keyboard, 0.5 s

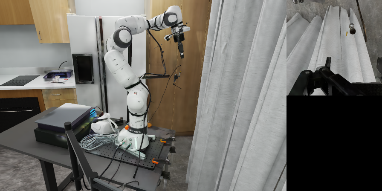R 285 229 1339, 22 97 -8, 15 4 99, 79. Camera 769, 0 37 93, 100 0 0

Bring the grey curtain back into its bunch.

> d69 r15 w13 q1 l14 x1
